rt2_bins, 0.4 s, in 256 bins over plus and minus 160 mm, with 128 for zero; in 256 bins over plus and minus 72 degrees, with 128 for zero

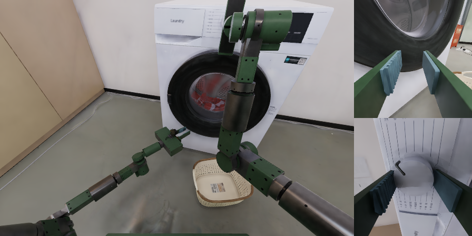R 747 -183 807, 97 -23 -11, -10 4 -99, 54. L 687 -46 316, 58 -81 -1, -81 -58 0, 31. Base. Camera 139 -2 893, 75 1 -66, 0 -100 0

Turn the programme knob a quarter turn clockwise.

0 128 127 127 128 129 128 38 128 128 128 128 128 128 163 128 128 128
